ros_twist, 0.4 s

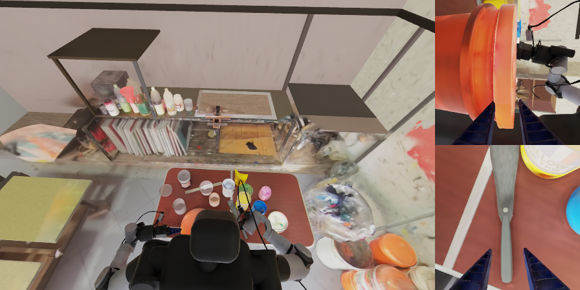R 277 -209 72, 24 12 -96, 43 -90 0, 41. L 190 209 195, 24 -95 -21, 5 -20 98, 31. Camera -43 -34 1349, 63 3 -77, 5 -100 1

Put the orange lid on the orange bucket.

right_twist: {linear: {x: 0.000, y: 0.000, z: 0.000}, angular: {x: 0.00, y: 0.00, z: 0.00}}
right_gripper: {position: 0.042}
left_twist: {linear: {x: 0.000, y: 0.002, z: -0.022}, angular: {x: -0.08, y: -0.01, z: 0.00}}
left_gripper: {position: 0.030}
